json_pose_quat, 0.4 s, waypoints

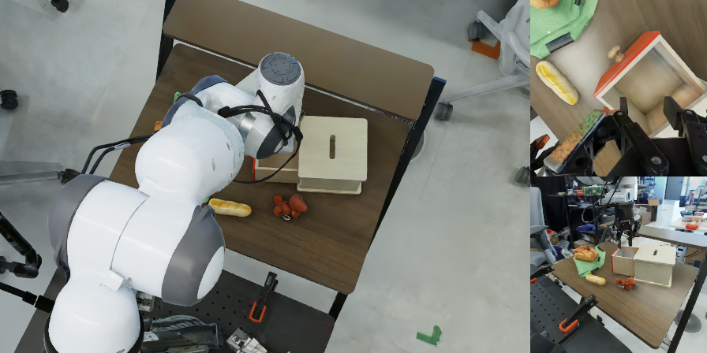R 623 -1 134, -2 1 -100, 93 -38 -2, 47. Camera 173 -187 1412, 28 13 -95, 43 -90 0
{"arm": {"position": [0.623, -0.001, 0.134], "rotation": [0.009, -0.829, -0.559, 0.007], "gripper": 0.047}}

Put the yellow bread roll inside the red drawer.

{"arm": {"position": [0.503, 0.036, 0.137], "rotation": [0.002, -0.655, -0.755, -0.001], "gripper": 0.050}}
